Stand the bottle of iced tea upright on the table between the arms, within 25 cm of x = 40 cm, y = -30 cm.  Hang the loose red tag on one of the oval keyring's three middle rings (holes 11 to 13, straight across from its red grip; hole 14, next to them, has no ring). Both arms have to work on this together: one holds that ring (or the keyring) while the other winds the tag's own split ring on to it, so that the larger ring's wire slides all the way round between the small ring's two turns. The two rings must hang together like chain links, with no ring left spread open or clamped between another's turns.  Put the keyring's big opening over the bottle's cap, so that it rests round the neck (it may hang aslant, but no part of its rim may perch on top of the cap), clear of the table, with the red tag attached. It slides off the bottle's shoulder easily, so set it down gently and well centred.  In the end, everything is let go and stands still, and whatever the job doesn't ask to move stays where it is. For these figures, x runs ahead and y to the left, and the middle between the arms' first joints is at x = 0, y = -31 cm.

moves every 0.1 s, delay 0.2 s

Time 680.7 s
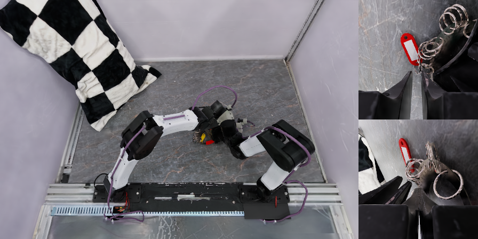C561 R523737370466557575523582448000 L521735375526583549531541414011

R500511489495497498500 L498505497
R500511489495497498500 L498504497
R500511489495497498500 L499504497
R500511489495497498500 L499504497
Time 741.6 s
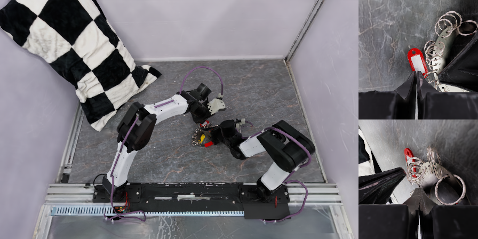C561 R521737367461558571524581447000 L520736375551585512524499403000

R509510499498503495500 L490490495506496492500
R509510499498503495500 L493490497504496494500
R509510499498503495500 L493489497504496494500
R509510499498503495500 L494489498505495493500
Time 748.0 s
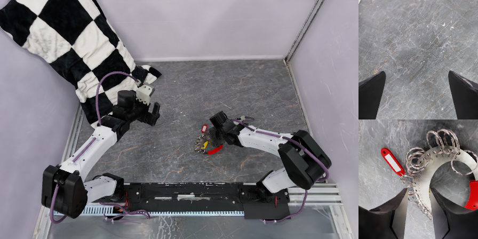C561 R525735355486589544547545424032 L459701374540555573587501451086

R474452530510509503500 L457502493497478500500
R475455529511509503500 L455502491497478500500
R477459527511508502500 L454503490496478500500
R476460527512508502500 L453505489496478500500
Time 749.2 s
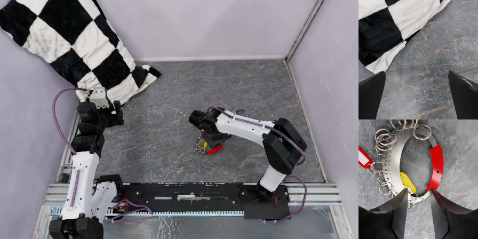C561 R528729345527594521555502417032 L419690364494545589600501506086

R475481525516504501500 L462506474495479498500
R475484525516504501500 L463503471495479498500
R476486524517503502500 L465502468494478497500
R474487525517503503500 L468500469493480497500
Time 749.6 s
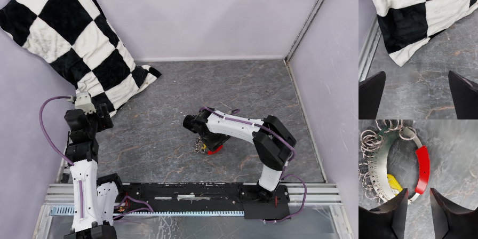C561 R530729341541589517556490418032 L407688357477543587597501525086

R473487527518503506500 L471494468493479496500
R471488528518503508500 L472487466493479496500
R470488530518503510500 L475486467494480496500
R468488531519503513500 L477486463493479495500
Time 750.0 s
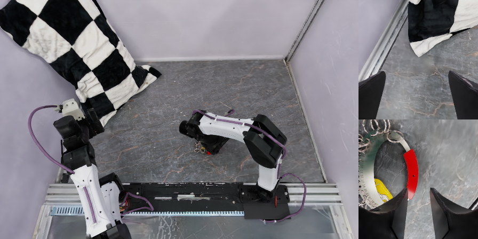C561 R532729339553584516555481419032 L398686348461546580590501543086

R466489532519503515500 L479489461492478494500
R465489532519503516500 L483491464492480494500
R465489532519503517500 L485490462493479493500
R464490532519503517500 L487490459492478492500
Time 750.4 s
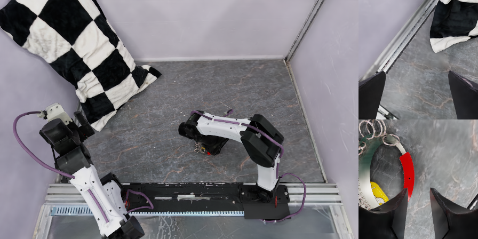C561 R533729338556581516554478419032 L391680337448548570580501559086

R466491530517502516500 L489492464493480492500
R470494525514501515500 L488493462493478493500
R476497519511501513500 L486498460493476492500
R481499514508500511500 L482501456494472492500
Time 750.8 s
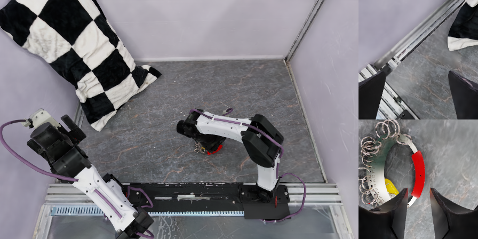C561 R529727342553582521554487417032 L387675327436550558568500573086

R485500510506500508500 L479501455496470493500
R489501507504500506500 L481503457497470494500
R493503503502500503500 L483503458498471495500
R497502501 L485502457498471495500
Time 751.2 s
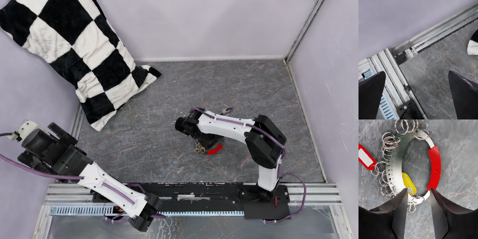C561 R525726345547584527554498416032 L382674314425554539546500589086

R500502499 L487500455499470496500
R502502499 L490500454499470496500
R502501498 L493500454499470496500
R503501498 L497499454499471496500
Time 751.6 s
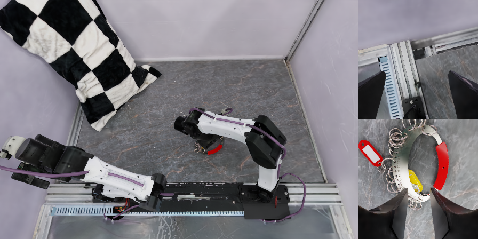C561 R523726347544585529554501416032 L379674301418555516520500598086

R503501498 L500499453500470496500
R503501498 L503499453500470497500
R503501498 L506499453500470497500
R503501498 L510499455500471497500
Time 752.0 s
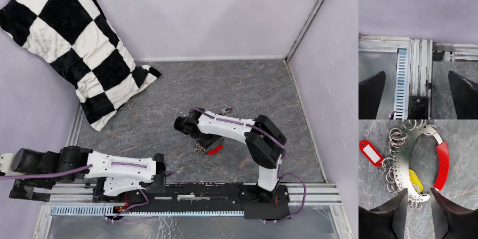C561 R523726347544585529554501416032 L378674288417555492491500600086

R503501498 L513499455501471497500
R503501498 L514499454500471498500
R502501498 L514499454500471499500
R502501498 L511499453498473502500
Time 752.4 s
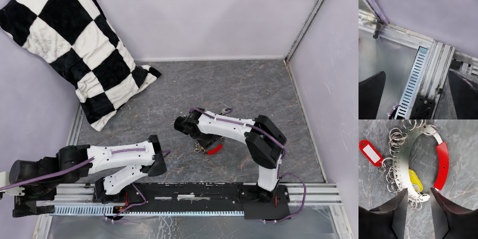C561 R523726347544585529554501416032 L381674274423555468462500592086

R502501498 L507499451496474504500
R502501499 L501499462497482504500
L501498462496483504500
L503495458494482505500
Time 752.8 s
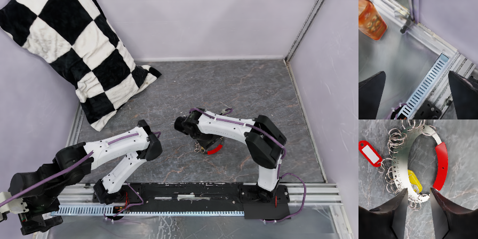C561 R524726346544585529554500416032 L387675261434553447437500578086

L503497462495484504500
L507498459494483504500
L509496459493484505500
L510496460493484504500
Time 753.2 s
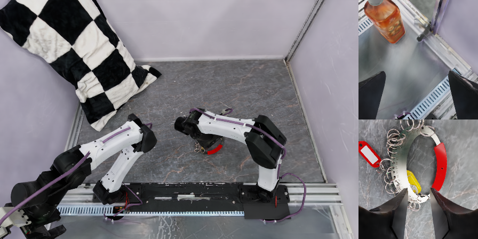C561 R524726346545585529554500416032 L389675252442548434425499566086

L510495464494486504500
L507493470494489503500
L507495472495490502500
L507498474496491501500
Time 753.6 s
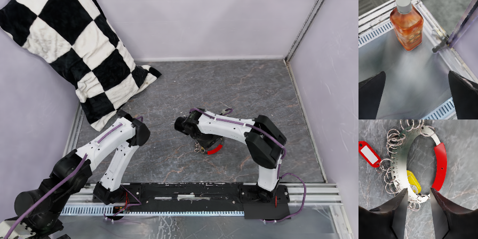C561 R524726346545585529554500416032 L394675242451542423415499553086

L506500478497492501500
L503500481498494500500
L503501483499495500500
L503500483499494500500
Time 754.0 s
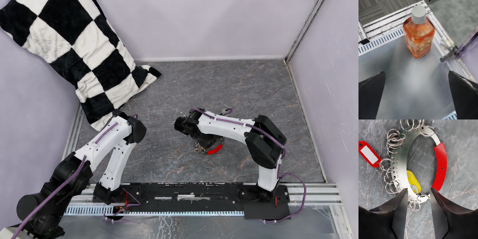C561 R524726346545585529554500416032 L396674237457537418412500547086

L504502482500494500500
L504504483500494500500
L504504484500494500500
L502504487501496499500
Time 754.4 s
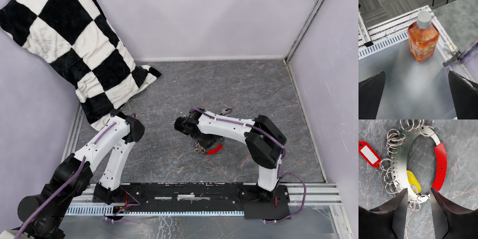C561 R524726346545585529554500416032 L398673235459534416410500544086

L500503489501497499500
L500502490501497499500
L500502490501497499500
L500503490501497499500
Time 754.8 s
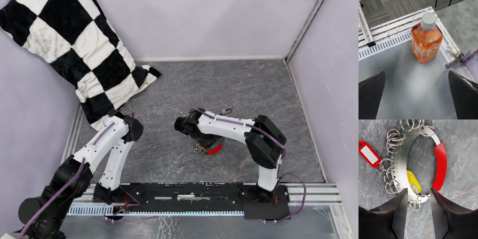C561 R524726346545585529554500416032 L398673234460534415409500542086

L501503492501497499500
L501501495
L502499498
L502498499
